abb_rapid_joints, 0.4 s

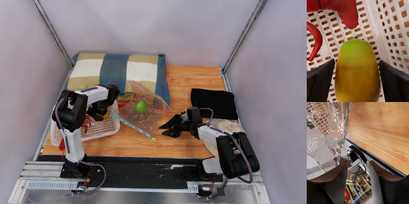R joints 15 78 23 4 -46 68, 210 -104 83, 25 80 -55, -47 -39 -79, 37. L joints -18 115 73 -61 -41 -109, 321 289 29, 3 67 -74, 100 -6 -1, 72. Camera -149 -38 919, 54 -1 -84, 2 -100 2
T_ROB_R: MoveAbsJ [14.8,78.2,23.2,4.1,-45.5,68.4], vmax, fine, tool0;
T_ROB_R: g_MoveTo 36.6;
T_ROB_L: MoveAbsJ [-18.0,115.0,72.9,-61.4,-40.9,-109.2], vmax, fine, tool0;
T_ROB_L: g_MoveTo 71.7;

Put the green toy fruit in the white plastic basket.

T_ROB_R: MoveAbsJ [16.7,80.0,24.2,7.9,-45.4,71.1], vmax, fine, tool0;
T_ROB_R: g_MoveTo 35.6;
T_ROB_L: g_MoveTo 72.6;
